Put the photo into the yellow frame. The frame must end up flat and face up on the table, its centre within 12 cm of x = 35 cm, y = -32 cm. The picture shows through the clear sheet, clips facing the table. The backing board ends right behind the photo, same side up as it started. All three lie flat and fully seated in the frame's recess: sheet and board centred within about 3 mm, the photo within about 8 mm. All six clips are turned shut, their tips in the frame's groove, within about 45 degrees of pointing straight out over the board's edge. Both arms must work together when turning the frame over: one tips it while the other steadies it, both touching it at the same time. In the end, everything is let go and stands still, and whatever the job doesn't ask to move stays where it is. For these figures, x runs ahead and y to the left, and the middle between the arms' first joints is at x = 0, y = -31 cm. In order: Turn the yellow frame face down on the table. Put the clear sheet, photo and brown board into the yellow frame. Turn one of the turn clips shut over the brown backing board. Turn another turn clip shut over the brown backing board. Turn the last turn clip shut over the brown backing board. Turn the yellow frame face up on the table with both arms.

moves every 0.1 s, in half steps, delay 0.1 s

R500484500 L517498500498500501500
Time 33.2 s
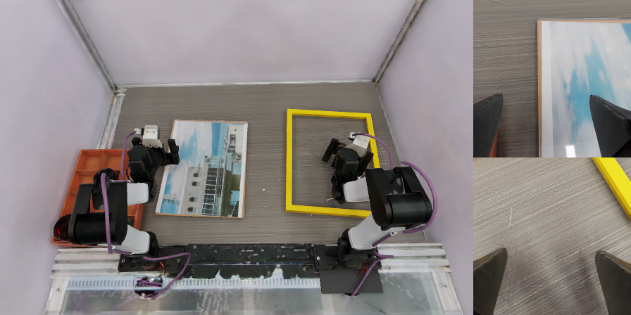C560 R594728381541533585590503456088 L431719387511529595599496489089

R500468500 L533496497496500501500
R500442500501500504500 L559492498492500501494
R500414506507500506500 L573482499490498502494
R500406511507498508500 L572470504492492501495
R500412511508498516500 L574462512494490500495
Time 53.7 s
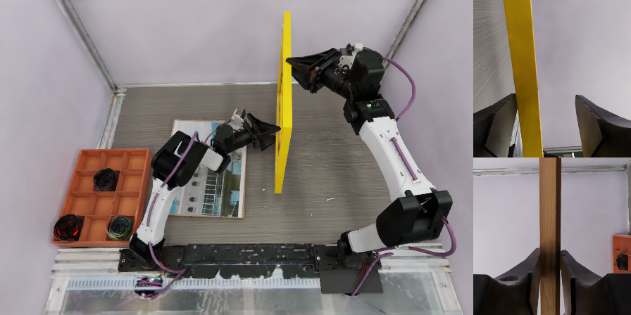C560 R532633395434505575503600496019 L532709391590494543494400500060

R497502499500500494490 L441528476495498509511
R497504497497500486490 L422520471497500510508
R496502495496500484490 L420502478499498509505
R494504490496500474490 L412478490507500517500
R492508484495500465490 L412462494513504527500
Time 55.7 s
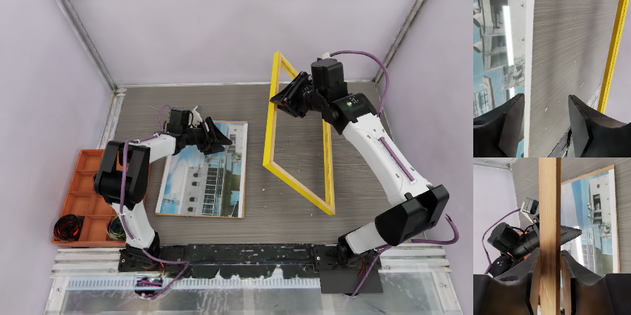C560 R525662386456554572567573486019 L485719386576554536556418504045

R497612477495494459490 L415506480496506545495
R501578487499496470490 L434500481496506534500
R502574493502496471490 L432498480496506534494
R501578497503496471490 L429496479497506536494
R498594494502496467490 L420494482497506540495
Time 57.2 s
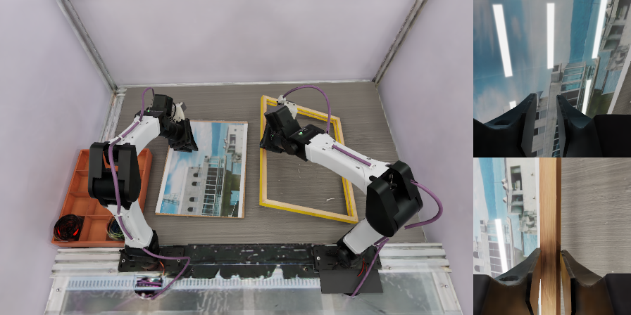C560 R519706379480573566594532493017 L455723386539587531591459501022

R515590494501500470487 L426494476492506535494
R514604492499500466487 L418494477492506540500
R517588489497500471487 L429492479494504533500
R519590488497502471490 L424496476491504536494
R519592488497502471490 L421498473489504537494
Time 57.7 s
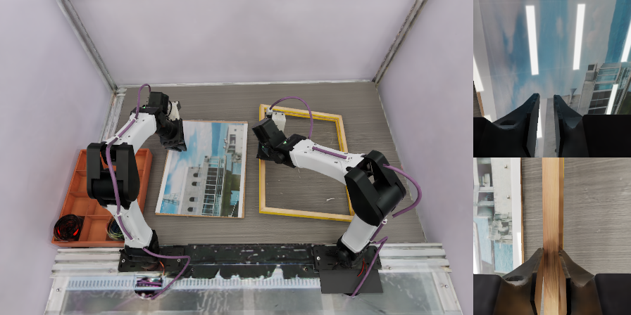C560 R518719379490574567598517495015 L446724386524592531597475499016

R515600490497504471490 L415496476490506540495
R515598490497504471490 L398500476489506548500
R515584490499504475490 L386504474487506555500
R515556490499504486490 L408502474487504544500
R513536490499504492490 L412510475487504542490
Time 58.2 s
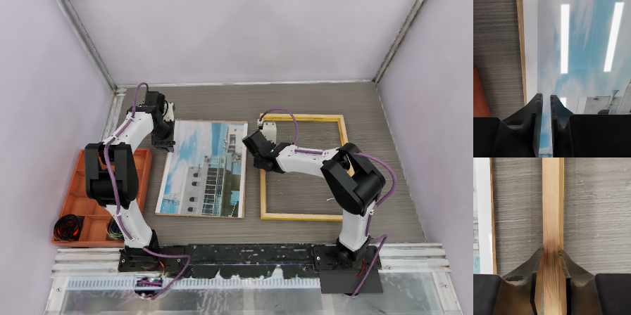C560 R519733379502574567600501496015 L434724386504595531600496497010

R515528490496504495490 L419520474486504540490
R516528487496504495490 L431538473487504533495
R516528487494504496490 L447548474487502527500
R516528487494504496490 L460554471488502518500
R516528485494504496490 L472550472488502513500
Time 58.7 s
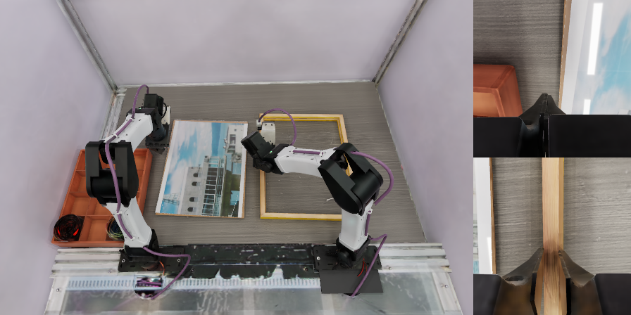C560 R518733380502573568600501496015 L425728386490595530599512495000

R516526485494504496490 L477540475489502511500
R515526483492504497490 L478532477490500508500
R515528483491504495490 L480526476490500508500
R515526483491502495490 L480526471488500509500
R516526481491502495490 L481528469488500507500
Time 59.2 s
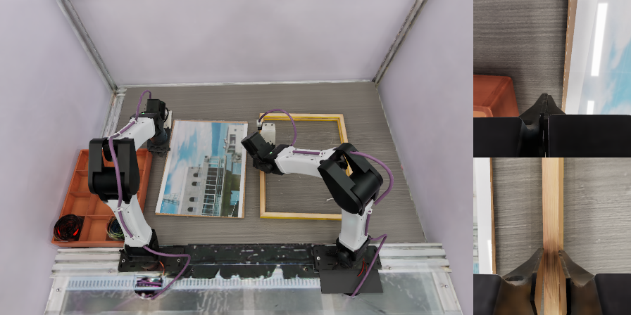C560 R518733380503572569600501495015 L424734387488594531599514495000

R514526481491502495490 L483528468486500508500
R516526481490502496490 L483526468486500508500
R516526481490502496490 L483524468486500508500
R516526481490502496490 L482520466488500507500
R514526481490502496490 L482516466488500507500
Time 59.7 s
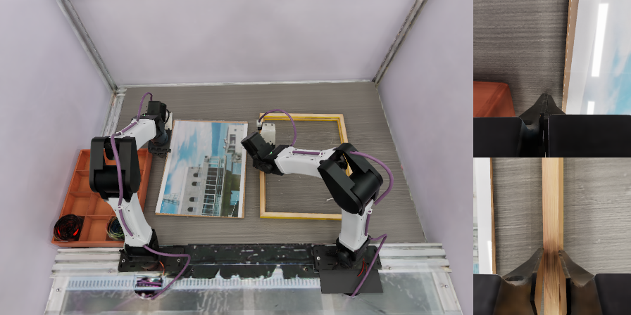C560 R518733380503572570600501495015 L424736387488594531599514495000

R516526481490502496490 L484514465486500508500
R516526481490502496490 L483510468486500508500
R516526481490502496490 L483510468488500507500
R516528481490502496490 L483510468488500507500
R514526481490502496490 L485510467487500505500
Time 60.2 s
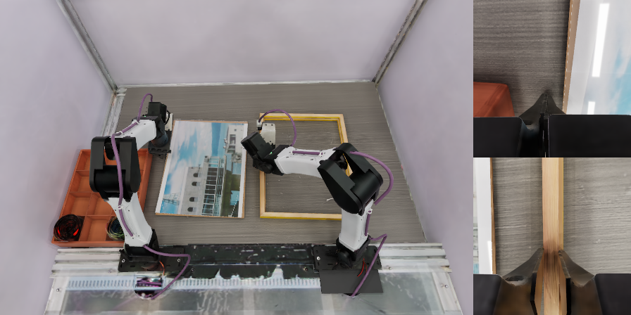C560 R518733380503572570600501495015 L424737386487594530599515495000

R516526481490502496490 L487506473489500504500
R516526481490502496490 L488506475489500504500
R516526481490502496490 L490506474489500504500
R516528481490502496490 L490506476491500504500
R516526481490502496490 L494506479492500501500
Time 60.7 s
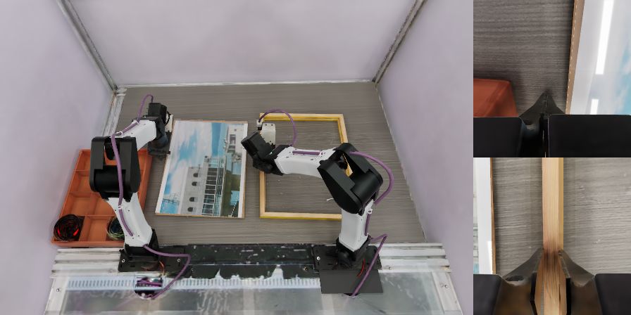C560 R518733380503571570600501495015 L423737385486595529598517494000

R516526481490502496490 L495504483494500500500
R516526481490502496490 L496504484
R514526481490502496490 L497504486
R516526481490502496490 L497504486
R516526481490502496490 L497504486
R516526481490502496490 L506504487
R516526481490502496490 L514504486
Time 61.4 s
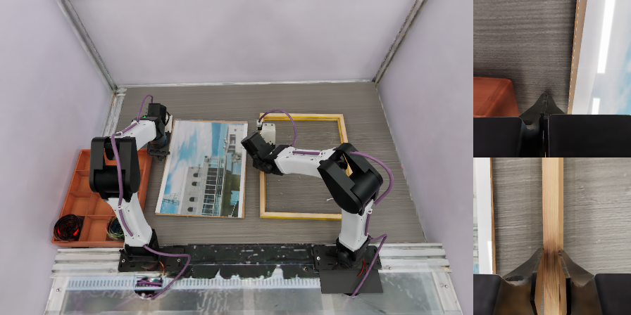C560 R518733380503571570600501495015 L423737385485595528598517494000

R516526481490502496490 L530504488
R516526481490502496490 L544504487
R516526481490502496490 L562504488
R516526481490502496490 L575504489
R514526481490502496490 L584504495500498494500
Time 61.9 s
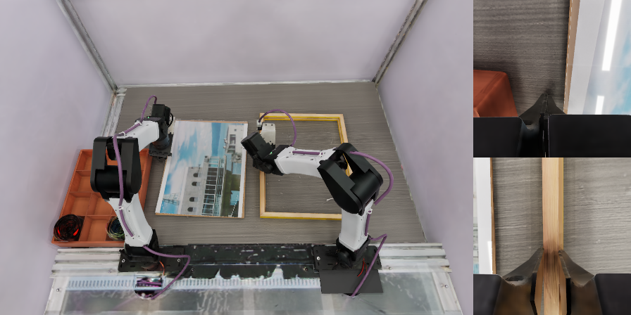C560 R518733380503571570600501495015 L425737382481595526597521493000

R516526481490502496490 L589504501501496491500
R516528481490502496490 L591504507504496488500
R516526481490502496490 L596502514506496487500
R516526481490502496490 L593502517507496484500
R516528481490502496490 L592502521507496484500
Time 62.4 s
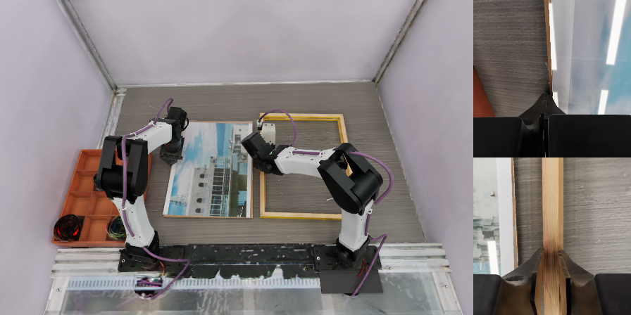C560 R518733380503571570600501495015 L434738379478595523597525492000

R516528481490502496490 L557500525508496482500
R516526481490502496490 L526496528508496482500
R516526481490502496490 L493490531508496482500
R516526481490502496490 L474484532510498481500
R516526481490502496490 L469454531510498483514
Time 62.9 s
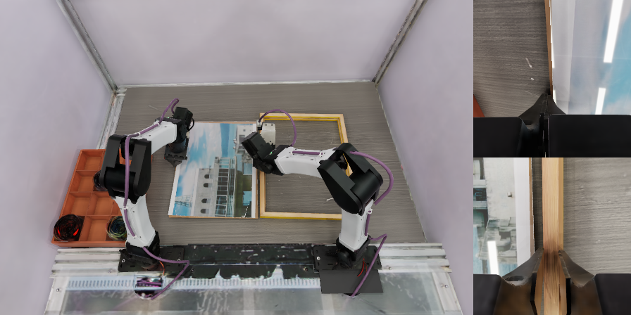C560 R518733380503571570600501495015 L436738378479595521597523493000

R516528481490502496490 L478424530512502487506
R516526481490502496490 L508416531523504478514
R516526481490502496490 L533410541537506468506
R516528481490502496490 L543418550550502457525
R516526481490502496490 L544436545552500453517
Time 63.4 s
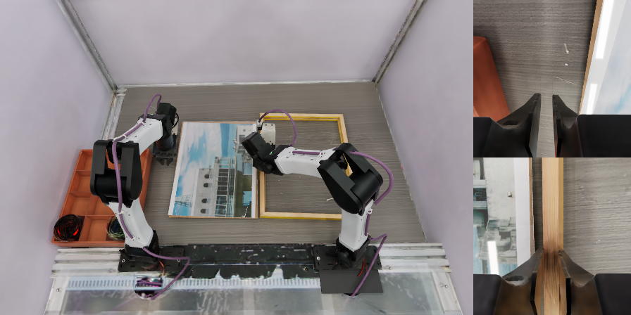C560 R518733380503571570600501495015 L430731377485596522599516496016

R516526481490502496490 L546454546555500448528
R516528481490502496490 L551458553557500447517
R516526481490502496490 L555450562562500445529
R516526481490502496490 L557440572567498446518
R516526481490502496490 L557432574568498445529
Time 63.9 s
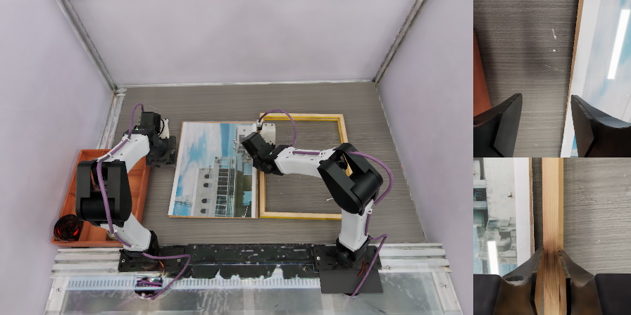C560 R519733380503571570600501495015 L432730373505593538600494501057

R516528481490502496490 L556428575568498445517
R516526481490502496490 L553434574564500449520
R516528481490502496490 L548438571560502455509
R516526481490502496490 L543438571551504467507
R516526481490502496490 L537442567544506476500
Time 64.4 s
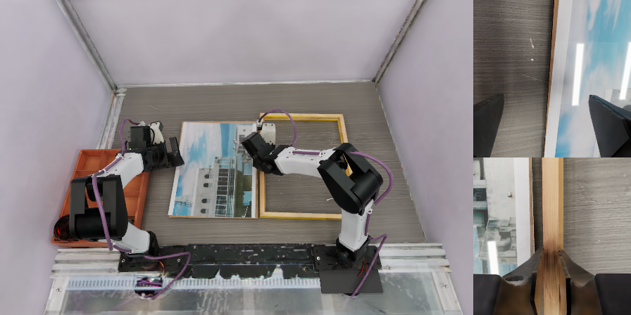C560 R519733380503571570600501495015 L436731375522580556596471503087

R516526481490502496490 L532442565538506483500
R516526481490502496490 L530446559535506486500
R516526481490502496490 L527450552530506488500
R516528481488502496490 L525452548528506489500
R516528481490502496490 L525450548525506488500
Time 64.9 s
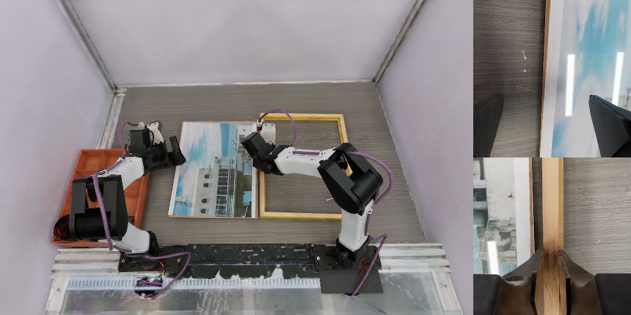C560 R519733380503571570600501495015 L437730377525575561595467502088

R515526479490502496490 L525450546525506488500
R513526480490502496490 L526452544523508489500
R515526479488502496490 L526452544524508490500
R516526481488502496490 L523454542522506491500
R516528481490502496490 L517458538521504494500
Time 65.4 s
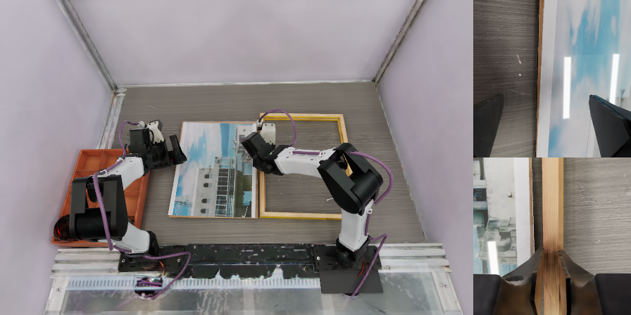C560 R519733380503571570600501495015 L438729378527573563594465500088

R513526480490502496490 L509464533517502495500
R513526480488502496490 L506470526514502499500
R516526481488502496490 L501478519509502501500
R516526481488502496490 L499488509
R513528480488502496490 L498496501
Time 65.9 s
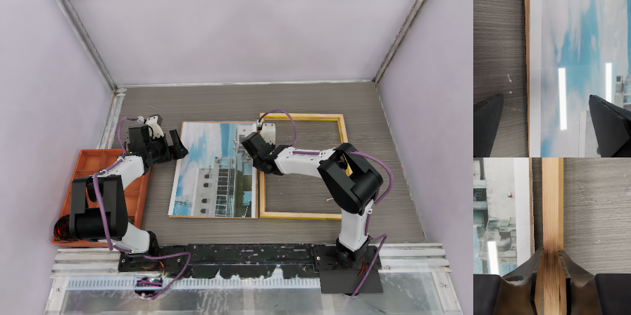C560 R519733380503571570600501495015 L440725383530567568592462496088

R513526478490502496490 L499502496
R513526478488502496490 L498504494
R513526480488502496490 L498504494
R516526481490502496490 L498504494
R515526479488502496490 L498506494
R515528479488502496490 L498506494
R516526481490502496490 L498506494
R513526480488502496490 L498506494
R515528479488502496490 L499506496
R515526479488502496490 L499506496
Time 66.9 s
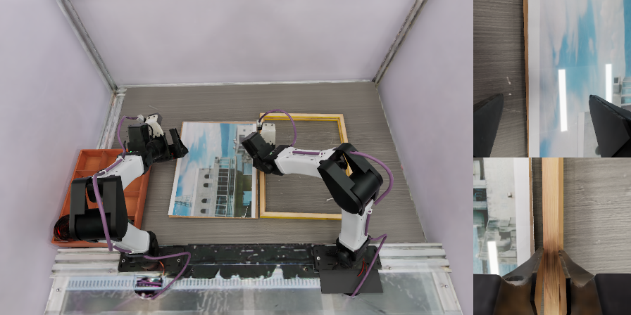C560 R519733380503571570600501495015 L440724383530566568592462496088

R515526479490502496490 L497504499
R513526480490502496490 L497504499
R513528480488502496490 L503508497
R516526481488502496490 L508514493500498500500
R516526481488502496490 L513522489500496500500
R515526479490502496490 L516530485500494500500
R513526480488502496490 L513528489500492500500
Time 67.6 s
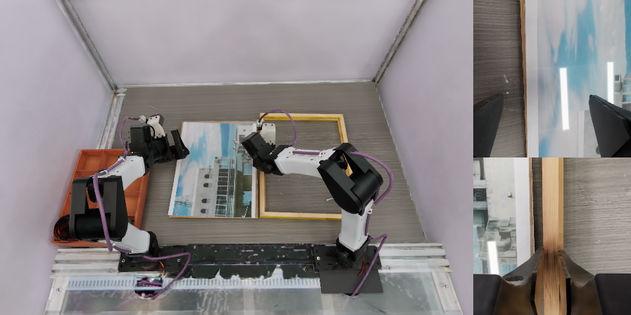C560 R519733380503571570600501495015 L441725382530567568593463495088

R513526480488502496490 L507524495501492497500
R516526481488502496490 L501520504503492497500
R513526480490502496490 L499520503503492497500
R513526480488502496490 L500526500501494497500
R513526480488502496490 L499532498499494498500
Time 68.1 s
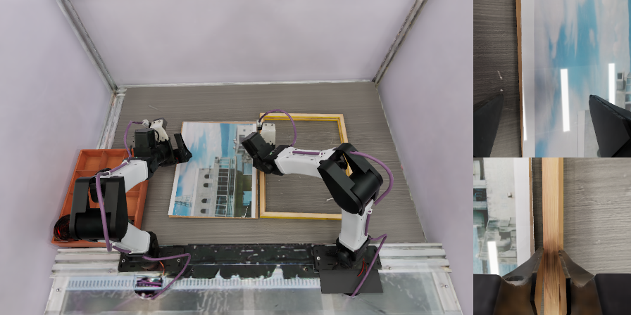C560 R519733380503571570600501495015 L443728381529566569593464495088

R516526481488502496490 L501534497
R513526480488502496490 L501536497497496497500
R513526480488502496490 L501534497497496497500
R513526478488502496490 L501528497497496497500
R513526480488502496490 L500524496497496497500
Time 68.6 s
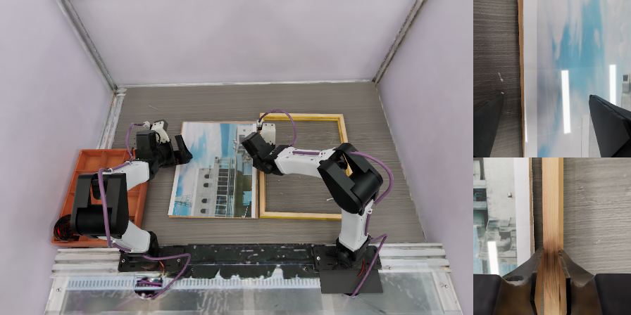C560 R519733380503571570600501495015 L443730381529566569593464495088

R513526480488502496490 L500520496497496497500
R513526480490502496490 L500520496497496497500
R513526480488502496490 L502520493497496497500
R515526479488502496490 L500520494497496497500
R516526481488502496490 L500518494495496498500
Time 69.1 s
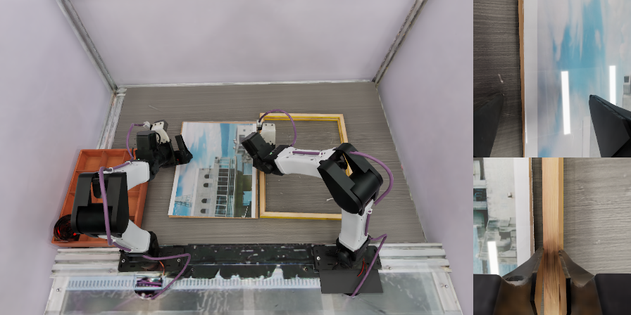C560 R519733380503571570600501495015 L443731382529566570593464495088

R515526479488502496490 L501512497
R513526480488502496490 L499508498
R513526480490502496490 L500506496
R513528480488502496490 L500508494
R515526479488502496490 L500508494
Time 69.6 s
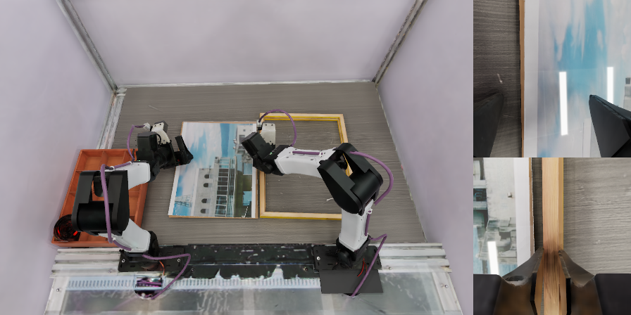C560 R519733380503571570600501495015 L443732382529565570593463497088

R516528481488502496490 L499508492
R513526480488502496490 L504508494
R513526480488502496490 L509508494
R513526480488502496490 L518506497
R513526480488502496490 L528506500
R513528480488502496490 L536506499
R513526480488502496490 L538506498496500495500
R515526479488502496490 L532506498495500493500
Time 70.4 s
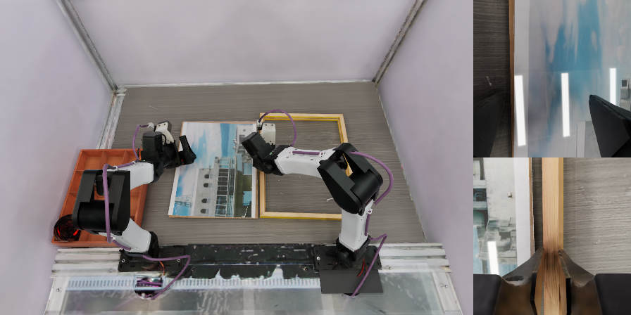C560 R519733380503571570600501495015 L447732382527565571593465497088

R513526480488502496490 L526504496494498491500
R513526480488502496490 L526504494494500490500
R513526480488502496490 L529502493493500488500
R513526480488502496490 L531502492494502485500
R513528480488502496490 L531502492493504483500
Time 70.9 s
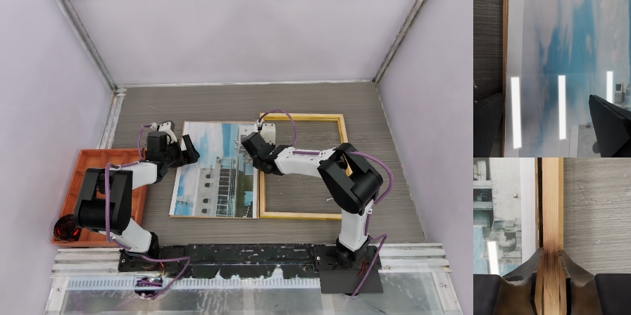C560 R519733380503571570600501495015 L449732383527564572593463499088

R513526480488502496490 L533502491493506481500
R515526479488502496490 L532502489493506483500
R513526480488502496490 L532502487494508485500
R511526478488500496490 L532502487494508485500
R511526478488500496490 L531504486494508485500
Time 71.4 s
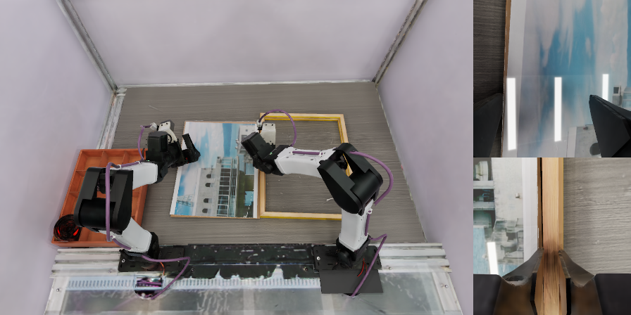C560 R519733381503571570600501495015 L450732384527564572592461500088

R511526478488500496490 L531504486494510485500
R511526478488500496490 L531504486493510488500
R510526477488500496490 L531504486493510488500
R511526478488500496490 L531504486493510488500
R511526478488500496490 L531500486494510481500
R511526478488500496490 L531498486494510474500
R511526478488500496490 L531494486493510462500
R511526478488500496490 L531490486493512451500
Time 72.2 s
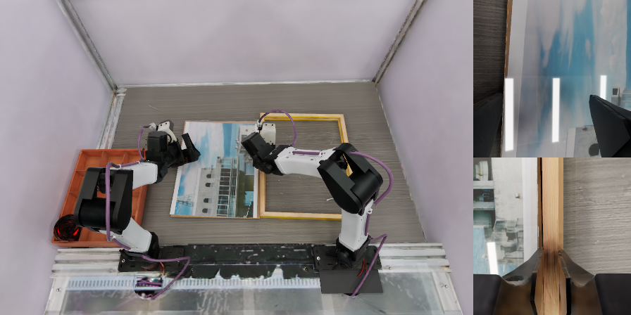C560 R519733381503571570600501495015 L449731384527563573591459502088

R511526478488500496490 L532488483493514445500
R510526477488500496490 L535488480494516442500
R510526477488500496490 L534486478494516442500
R511526478488500496490 L535486475494518442500
R511526478488500496490 L535482475492518441500
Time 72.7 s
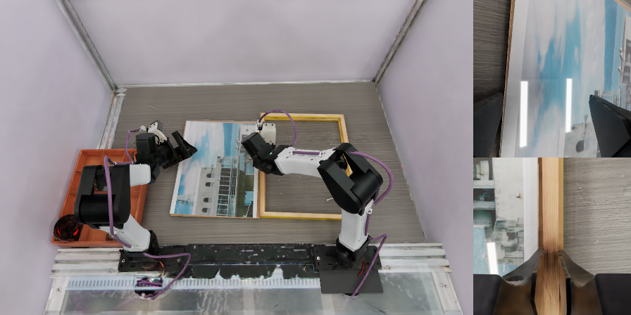C560 R519733381504571570600501494015 L448729385540554574579438502088

R511526478488500496490 L536480473492520441500
R508526477488500496490 L536478471492520441500
R508526477488500496490 L538474470493520440500
R508526477488500498490 L537470468495522438500
R509526479488500498490 L537466468495524438500
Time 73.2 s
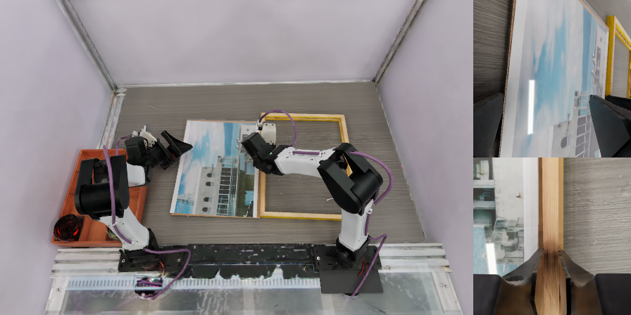C560 R519733381504571571600500494015 L446728386551541576560420504088

R509526479487500499490 L537462468496526437500
R506526478487498499490 L534462465494524436500
R504526477487498499490 L529468465489522440500
R504526477487498499490 L521476466486518448500
R504526477487498499490 L516458481501516465460
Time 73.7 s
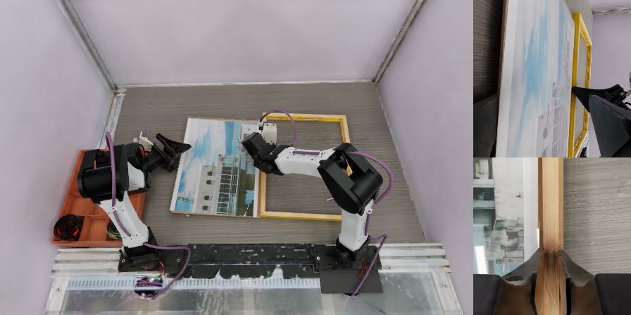C560 R520733381505570571600500493015 L448726385563526573534406503088

R504526477487498499490 L516464481505516479460
R504526477487498499490 L517464484508516488460
R504526477487498499490 L513462490512516493460
R504526477487496499490 L512466491513514495460
R504526477487496499490 L512468491511514496468
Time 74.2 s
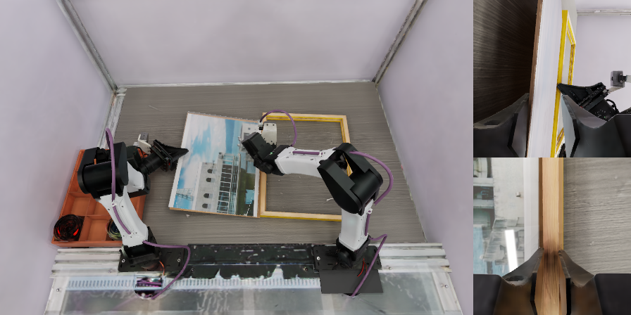C560 R520733381506570571600500493015 L448725383566521572524403507021

R504526477487496499490 L510474494510512498490
R504526477487498499490 L507486495502506499495
R504526477487498499490 L507490495502506499495
R504526477487498499490 L505492496500504500495
R504526477487496499490 L504498499
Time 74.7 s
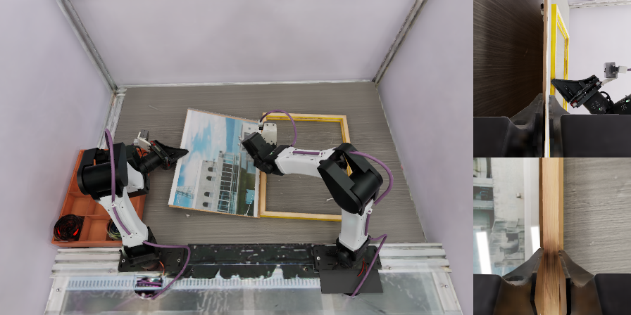C560 R520733381506570571600500492015 L449722383569516570523403500006

R504526477487496499490
R504526477487496499490
R504526477487498499490
R504526477487498499490
R504526477487498499490
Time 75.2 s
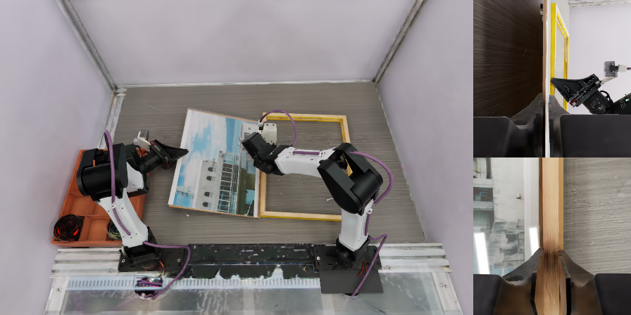C560 R520733381506570571600500492015 L449721383570517570523403500005

R504526477487496499490
R504526477487496499490
R504526477487496499490
R504526477487498499490 L502490499499504503496
R504526477487498499490 L502478499498506507496
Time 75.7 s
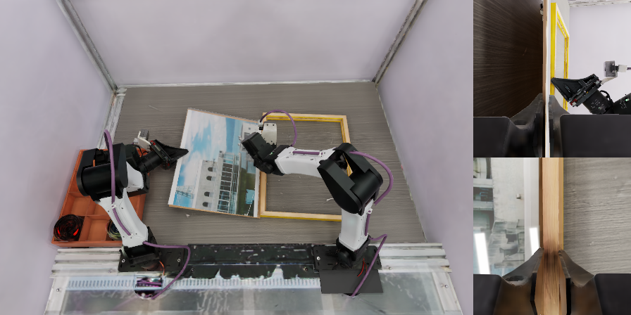C560 R520733381506570571600500492015 L449721383570517570523403500005

R504526477487498499490 L501450502498506518496
R504526477487496499490 L500428500500506528496
R504526477487496499490 L496428501498504529496
R504526477487496499490 L491426504498500529495
R504526477487496499490 L488432507495496530495
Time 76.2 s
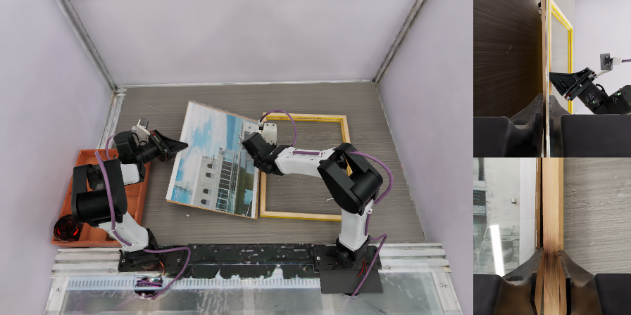C560 R520733381506570571600500492015 L451709382572524566535406496006

R504526477487496499490 L484432508496492534495
R504526477487496499490 L481452512498490529495
R504526477487496499490 L477446513502490532495
R504526477487496499490 L474442517502488532495
R504526477487496499490 L474424521504488537495
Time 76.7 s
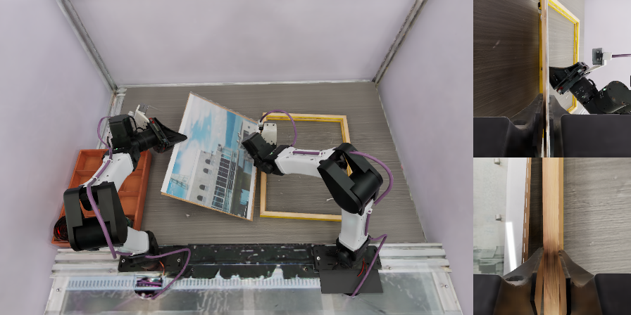C560 R520733381506570571600500492015 L453696381570536562547412498006

R504526477487496499490 L472432522511490532495
R503524475487496499490 L470426523513490533495
R503524475487496499490 L468428521510490537495
R503524475487496499490 L468418523510488541495
R497514467487490499490 L469402525514490546495
